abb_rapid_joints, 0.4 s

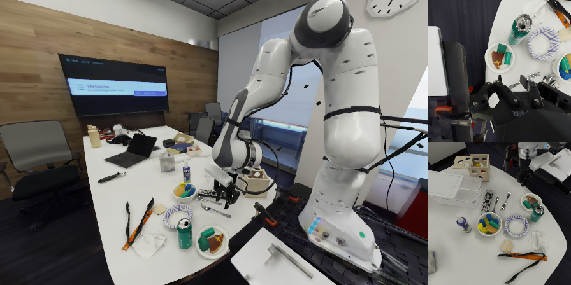R joints 2 17 30 -157 54 179 67, 335 186 167, 2 22 -98, 100 -4 2, 57. Camera -32 574 650, 70 -63 -34, -66 -75 2
MoveAbsJ [2.0,17.4,30.2,-157.3,54.3,179.0,67.4], vmax, fine, tool0;
g_MoveTo 57.1;

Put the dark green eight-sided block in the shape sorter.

MoveAbsJ [2.4,26.2,40.1,-151.9,63.8,188.9,74.1], vmax, fine, tool0;
g_MoveTo 57.4;
